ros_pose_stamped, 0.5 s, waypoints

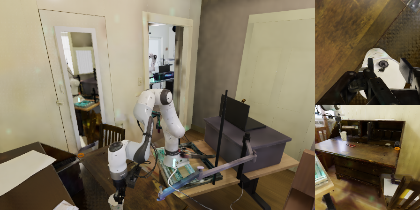R 445 363 128, -1 0 -100, 44 90 0, 46. Camera 467 1097 940, -28 -90 -34, -95 30 0
pose: {position: {x: 0.4452, y: 0.3627, z: 0.1284}, orientation: {x: -0.228, y: -0.974, z: 0.001, w: 0.004}}
gripper: {position: 0.0458}

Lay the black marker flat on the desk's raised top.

pose: {position: {x: 0.4436, y: 0.3572, z: 0.1270}, orientation: {x: -0.230, y: -0.973, z: 0.002, w: 0.000}}
gripper: {position: 0.0459}
